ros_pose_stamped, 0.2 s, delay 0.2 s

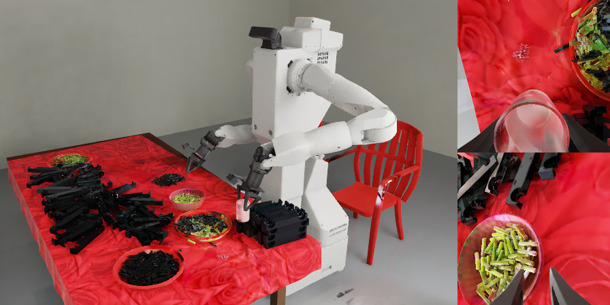R 457 -187 136, 74 4 -67, -27 -90 -35, 23. L 516 366 195, 40 -9 -91, -23 -97 -1, 51. Camera 1347 1508 926, -52 -78 -34, -83 56 0
right_pose: {position: {x: 0.4570, y: -0.1875, z: 0.1362}, orientation: {x: -0.894, y: 0.196, z: -0.389, w: 0.108}}
right_gripper: {position: 0.0229}
left_pose: {position: {x: 0.5156, y: 0.3661, z: 0.1951}, orientation: {x: 0.971, y: -0.116, z: 0.208, w: 0.019}}
left_gripper: {position: 0.0507}

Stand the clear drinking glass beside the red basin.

right_pose: {position: {x: 0.4571, y: -0.1876, z: 0.1361}, orientation: {x: -0.894, y: 0.197, z: -0.389, w: 0.108}}
right_gripper: {position: 0.0245}
left_pose: {position: {x: 0.4855, y: 0.3110, z: 0.2286}, orientation: {x: 0.961, y: -0.175, z: 0.211, w: 0.033}}
left_gripper: {position: 0.0105}
